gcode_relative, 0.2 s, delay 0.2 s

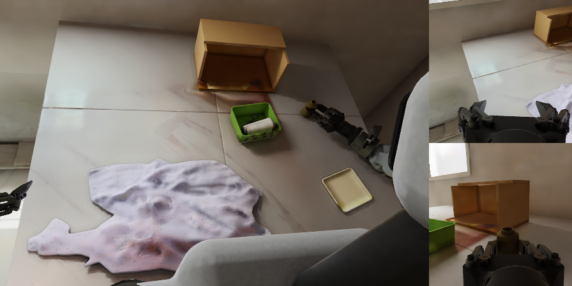R 643 -419 46, 77 62 -13, 63 -78 0, 38. L 298 447 227, 75 -31 -58, -39 -92 -1, 89. Camera -12 202 857, 51 -24 -83, -12 -97 21

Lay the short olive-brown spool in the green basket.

T1 G91 G1 X-1.2 Y5.8 Z28.8 A-6.4 B2.4 C3.8 S28.1
